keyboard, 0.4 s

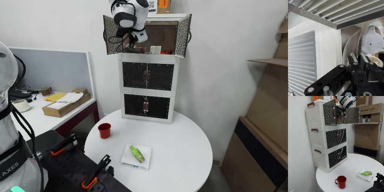R -93 14 920, -24 63 74, 17 -72 67, 10. Camera 625, 1 39 92, 100 -2 0

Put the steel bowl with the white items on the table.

> d11 r55 s13 i5 x10
